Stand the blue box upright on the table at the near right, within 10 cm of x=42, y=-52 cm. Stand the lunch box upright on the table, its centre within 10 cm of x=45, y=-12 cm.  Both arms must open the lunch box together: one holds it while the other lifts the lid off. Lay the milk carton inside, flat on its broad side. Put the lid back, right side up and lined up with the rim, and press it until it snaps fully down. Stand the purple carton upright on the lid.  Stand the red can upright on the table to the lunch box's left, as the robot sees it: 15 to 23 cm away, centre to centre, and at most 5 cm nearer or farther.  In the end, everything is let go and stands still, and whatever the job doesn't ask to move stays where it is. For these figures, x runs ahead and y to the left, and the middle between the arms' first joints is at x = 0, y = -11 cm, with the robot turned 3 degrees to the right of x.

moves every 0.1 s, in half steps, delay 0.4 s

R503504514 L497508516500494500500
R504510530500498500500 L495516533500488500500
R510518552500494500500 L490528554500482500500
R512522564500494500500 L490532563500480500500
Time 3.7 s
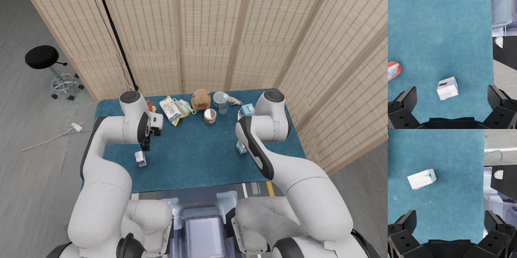C560 R570717359501600500504500400085e572632241 L446715357500600500499500400085e447631239

R513520566500494500500 L488532567500478500500
R507510540 L494518539500486500500
R508510541500496500500 L493516541500486500500
R511514550500494500500 L492520549500482500500
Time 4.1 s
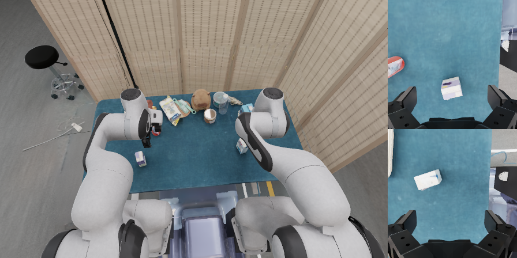C560 R570719364501600500506500400085e572629246 L445718362500600500507500400085e448629245

R514524569 L488534569500478500500
R509520550 L493528551498486499500
R509512545500494500500 L494518545500486500500
R509510550500492500500 L490518548502480501500
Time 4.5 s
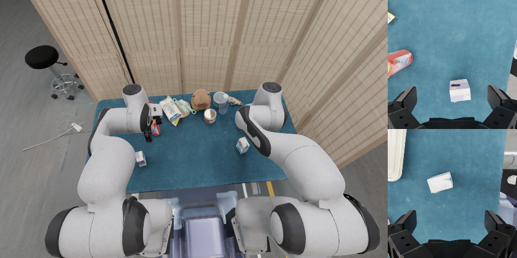C560 R572722375501600501510500400085e572625259 L443723373500600500522500402085e448625258

R514522569500494500500 L487534566500476500500
R508522552 L492530549500484500500
R506514546500496500500 L493520547500486500500
R508512552500494500500 L491518551500480500500
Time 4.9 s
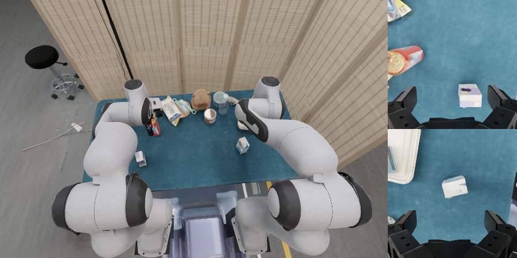C560 R574726386501600500513500401085e572624272 L441728384500600500534500406085e448624272

R511522570500494500500 L486534568500478500500
R509520550 L491528551499486502500
R506514546499496502500 L493516536499488502500
R507512553501494503500 L494510534500486500500
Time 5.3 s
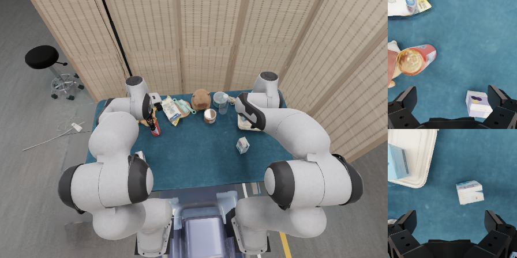C560 R576730396501600500516500401085e573624284 L439734394500600500547500412085e447624284

R512524573499494502500 L490524548500484500500
R508520547 L493522532500490500500
R505512544500496500500 L497508518
R506510546500494500500 L498498510500496500500
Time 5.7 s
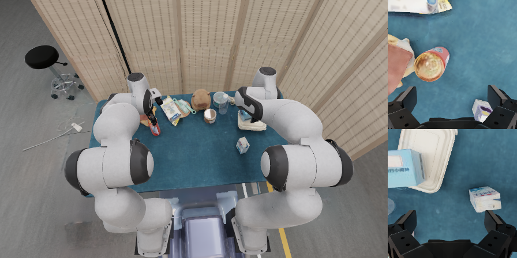C560 R578733407501600500519500402085e573626296 L438739404500600500557500418085e445627295

R509520560500494500500 L497504512500494500500
R508520547 L497510512
R505508533499496502500 L498504506
R503504528
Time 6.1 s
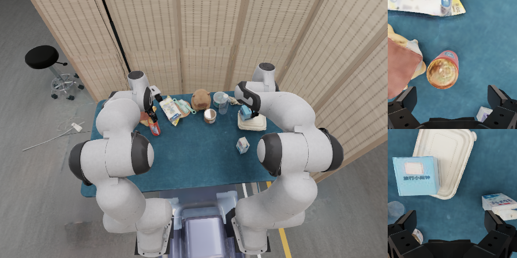C560 R580737418500600500523500403085e573629306 L437742410500600500562500421085e444629302

R503510528
R502512525
R501506518500498500500
R502502516
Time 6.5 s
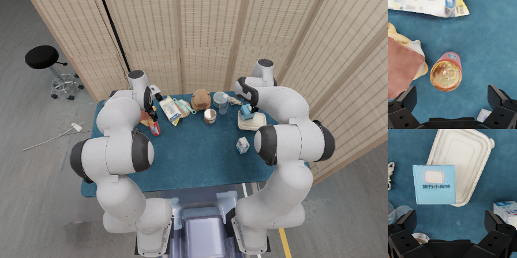C560 R581740426500600500525500403085e573633314 L436743412500600500563500423085e444629304

R502502510
R502504510
R502504512499498502500
R500506515
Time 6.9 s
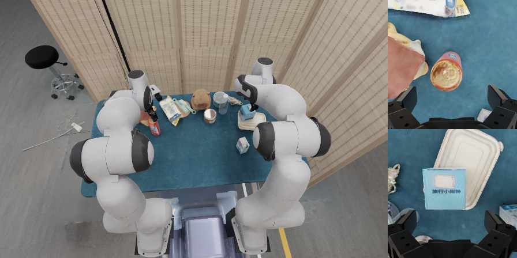C560 R582742431500600500526500403085e573636319 L436743412500600500563500423085e444629303

R502506512
R500502504
hold
hold
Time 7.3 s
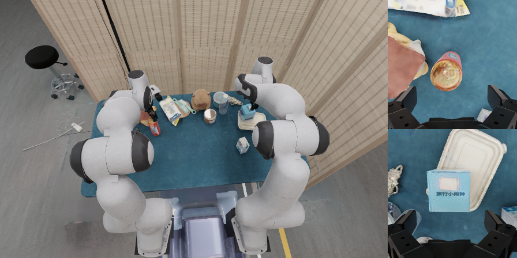C560 R582742433500600500527500404085e574637321 L436743412500600500563500423085e444629304

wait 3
R504512502 L498512504
R508524501500498500500 L498524506
R515552505 L497550512
R519568506 L495564515
R514546504 L497544512
R506536502 L497534507
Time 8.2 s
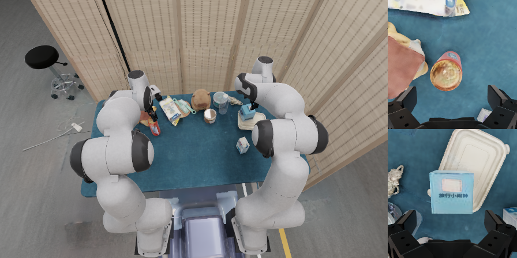C560 R583744434499600500527500404085e574638323 L436744412500600500563500423085e444630304

R502534501 L500534504
R502556501 L499554502
R503562503 L500560504
R500538504 L498536504
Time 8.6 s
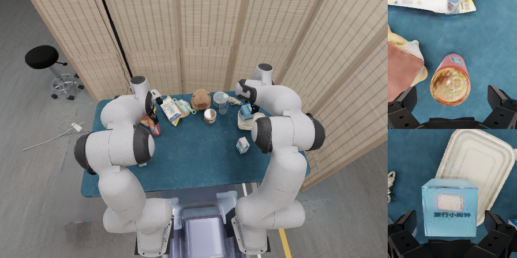C560 R586754435499600499528500404085e575642327 L435754414500600500563500423085e443633311

R499520502 L499520502
R500508500500498500460 L500508500500500500460
R500506500500498500460 L500506500500500500460
R499504502501500498460 L501502503500500500460
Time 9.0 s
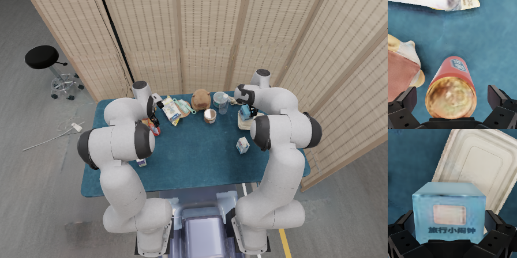C560 R586764435499600499528500404085e575644330 L435763414500600500563500423085e443635315

R499500502501500498460 L499502502500500500460
R499502502501500498460 L499502502500500500460
R502502501500500500460 L499502502500500500460
R502502501500500500460 L499502502500500500460
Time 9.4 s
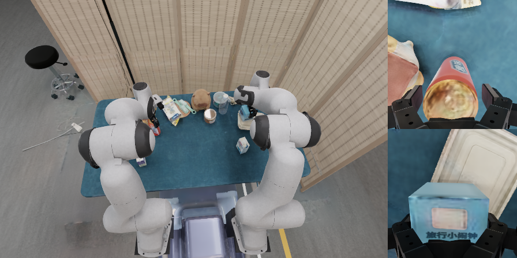C560 R586766434499600499529499404071e575645331 L435765414500600500563500423067e443636316

L500502500500500500460
hold
hold
hold
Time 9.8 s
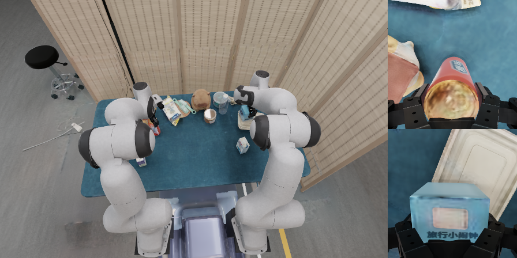C560 R586766435500600499529499404068e575645331 L435765414500600500563500423054e443636316

hold
R500488500 L500488500
R500474500 L500476500
R500452500 L500454500
R499438497 L501438498
R499450497 L501446498
R500468496 L501466498
R499488497 L503486499
R499490497 L503492499
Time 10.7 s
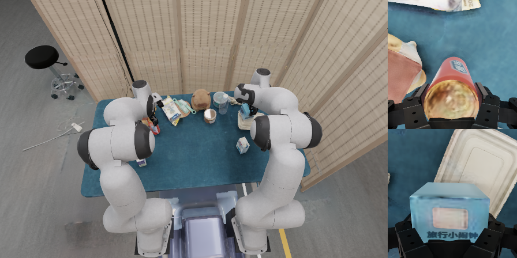C560 R586760435500600500529500404068e575644330 L435760414500600500563500423054e443635315

R499492497 L503492499
R497494497 L503492499
R499492497 L503492499
R499492497 L501494498
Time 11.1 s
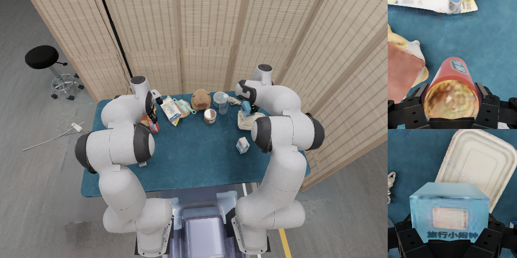C560 R586756435500600500529500404068e575642328 L435755414500600500563500423054e443633311

R499494497
hold
hold
hold
hold
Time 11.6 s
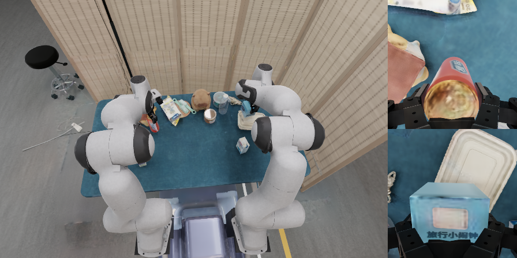C560 R586755435500600499529500404068e575641327 L435754414500600500563500423054e443633311

R502498494500494500490 L505500493500494500490
R504498491500488500490 L509500484500488500490
R510498472502478501490 L518502469502478501490
R516498457502468501490 L524502456502470501490
R523502438502466501490 L526502450502468501490
R525504432500466500490 L525502452500468500490
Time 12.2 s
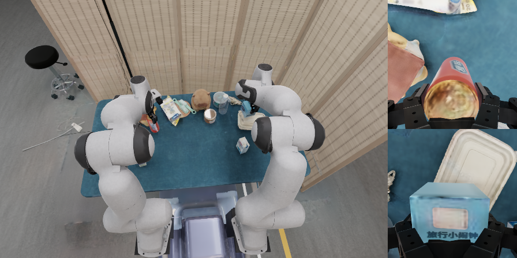C560 R586755434500600499532499405068e575641326 L436754413500600499566499425054e444632310

R516506453502478501490 L516500472502478501490
R515506454502480501490 L514502473500480500490
R518506449502476501490 L515502471502476501490
R523508436500476500490 L518502464499478502490
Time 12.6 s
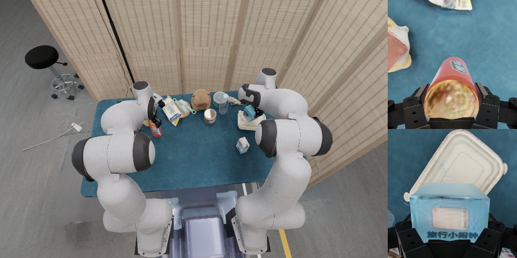C560 R589754426500600499549499413068e576637321 L440754405500600500578500438054e445630304

R525508437502476501490 L522500464502478501490
R523512438500474500490 L519500467502474501490
R521512442502476501490 L517502466502476501490
R521518442502474501490 L520502463500476500490
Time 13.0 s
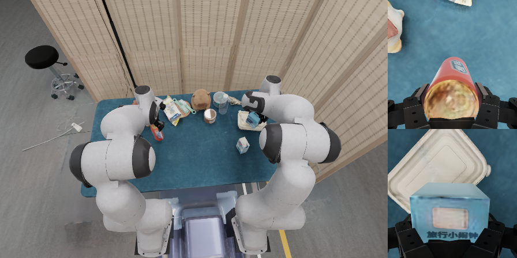C560 R593756416500600499564499423068e577633314 L443754399500600499588499453054e446628300

R520526443502470501490 L522502464500472500490
R517528451500478500490 L518500469500478500490
R515540465502478501490 L518502469502478501490
R511550474502474501490 L518504469502474501490
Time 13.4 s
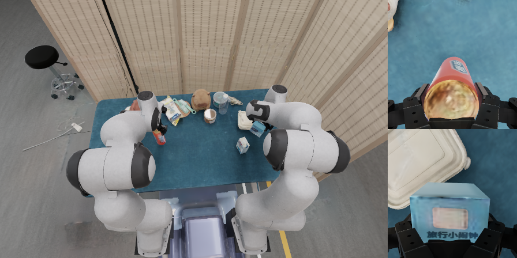C560 R598758402500600499577499436068e578630307 L447755391500600500595500469054e447626293

R510554478502480501490 L520504469502478501490
R507550488502490501490 L514516478500486500490
R503536499502494501490 L509524489500490500490
R500534500 L506530492500492500490
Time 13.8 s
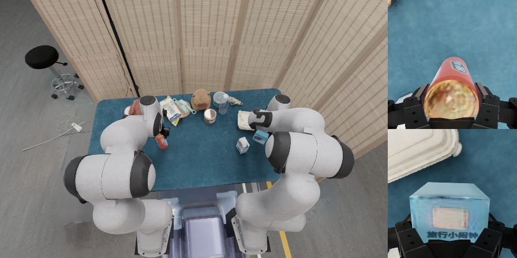C560 R602765392500600499589499454068e579629304 L451755383500600500599500489054e448625287

R500530500500496500490 L507524494
R500516500 L503510497502496501490
R501512503 L502510501
R501512503 L503514503
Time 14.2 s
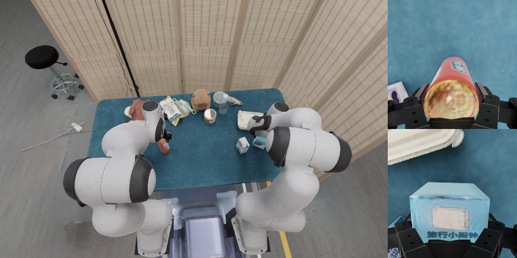C560 R603775389500600500592500461068e580631309 L453758378500600499600500500054e448624285

R501518503 L501518503
R501518503 L501516503
R501510503 L501508503
R501510503 L501508503
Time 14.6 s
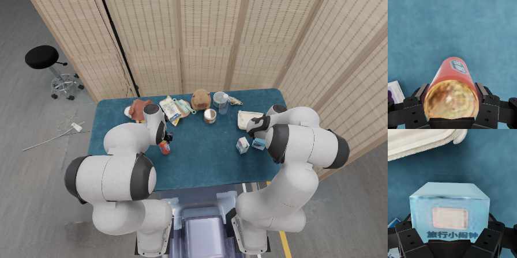C560 R603778389500600499593500463068e581632312 L454761377500600500600500502054e448625287

R501510503 L501512503
R501510503502500501517 L501510503500500500524
R501504503502500501517 L501506503500500500524
R502500501500500500517 L499504502499500502524
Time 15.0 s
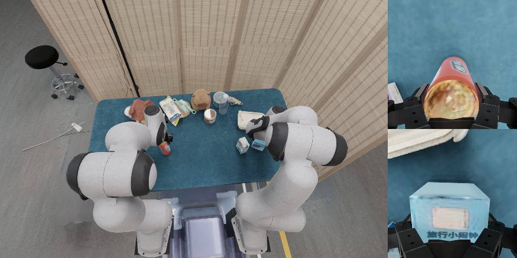C560 R603781389500600499593499463068e582634314 L454764377500600500600500502054e448625289

R500502500499500502511 L499504502499500502518
L500504500500500500508
hold
hold
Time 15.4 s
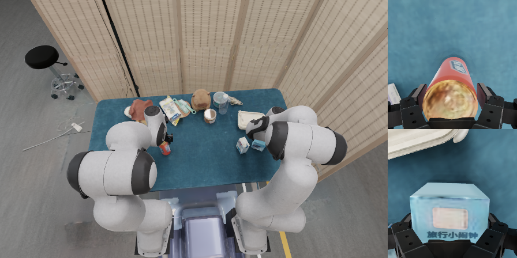C560 R603782389500600500593500463078e582634315 L454765378500600500600500502065e448625290

hold
hold
hold
hold
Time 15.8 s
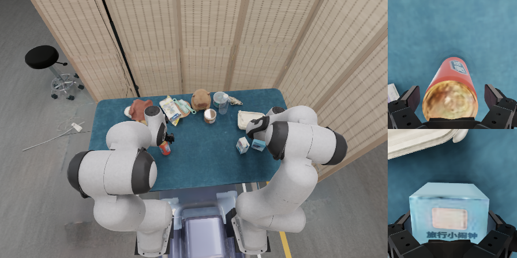C560 R603782389500600500593500463085e582634315 L454765378500600500600500502078e448625290

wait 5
R500482500 L500484500
R500466500 L500468500
R503426503501500503500 L503428499499500497500
R506402507501498507500 L506402496501498494500
R518420523506494522500 L518410488502496479500
R529456539507492534500 L527438479504494467500
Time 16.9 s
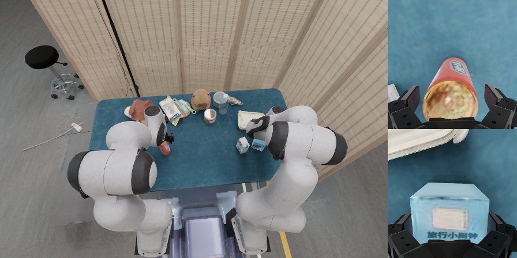C560 R603781389500600500593500463085e582633314 L454764378500600500600500502078e448625289

R538492549509490539460 L541484470504492460460
R535492550508490536460 L551500468506492461460
R525488548509492534460 L562518463507494464460
R525492543507492534460 L558526466506494466460
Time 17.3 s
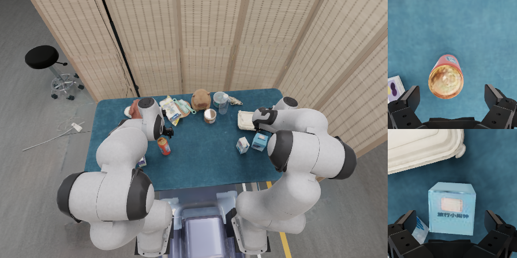C560 R604765392493600502593507465085e580629304 L455748378505600502600495504078e448624275

R520502530505494524466 L542524474504496476460
R520502530506494522475 L543526477505496478460
R517498531506494522484 L549530473504494476464
R521500531505494524493 L553538468504494476475
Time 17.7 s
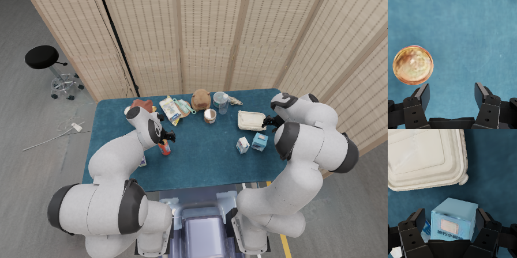C560 R612762402464593507589537473060e589634312 L466748370534594507593465509050e445624268

R528508532505494524500 L549538471506494476484
R522510534507494525500 L552532475507494473494
R522508534507494525500 L547534472507496475500
R529512534506492527500 L546534474506494472500
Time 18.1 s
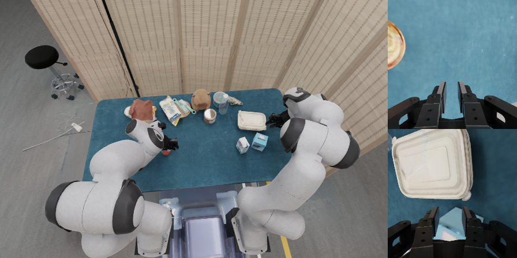C560 R616763409448585509582553479030e597641319 L475754364549586510586450512011e443624270

R526514535506492527500 L546530479506494472500
R521514531504494521500 L538528482506494476499
R516514522504496517500 L532522486505496478499
R512508518503496512500 L528514490505496478499
